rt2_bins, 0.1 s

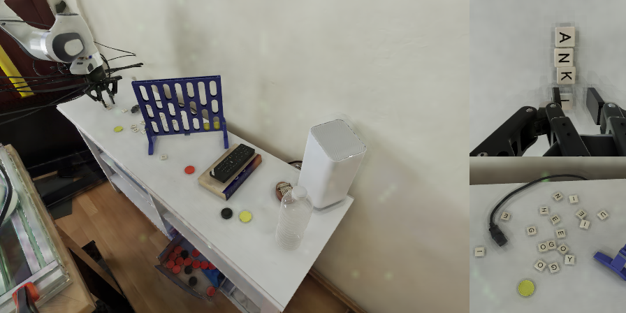R 439 465 20, 0 1 -100, 100 -3 0, 34. Camera 182 -579 569, 50 51 -70, 70 -71 -3

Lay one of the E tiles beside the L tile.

0 136 110 131 128 128 111 159
